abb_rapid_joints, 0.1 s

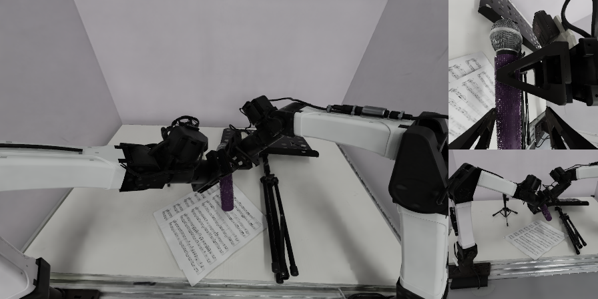R joints 41 118 102 -41 -32 50, 334 2 167, 0 69 -72, 1 72 69, 41. L joints -57 95 66 -6 -4 -68, 276 2 189, 50 -64 -58, -1 -68 73, 76. Camera -88 6 591, 75 0 -66, 2 -100 2
T_ROB_R: MoveAbsJ [40.6,118.4,102.0,-41.4,-31.8,50.3], vmax, fine, tool0;
T_ROB_R: g_MoveTo 41.5;
T_ROB_L: MoveAbsJ [-57.3,94.7,66.0,-6.0,-4.5,-67.7], vmax, fine, tool0;
T_ROB_L: g_MoveTo 75.9;

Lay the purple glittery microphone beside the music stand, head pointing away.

T_ROB_R: g_MoveTo 0.0;
T_ROB_L: MoveAbsJ [-57.4,96.1,65.7,-7.9,-5.1,-67.8], vmax, fine, tool0;
T_ROB_L: g_MoveTo 93.6;
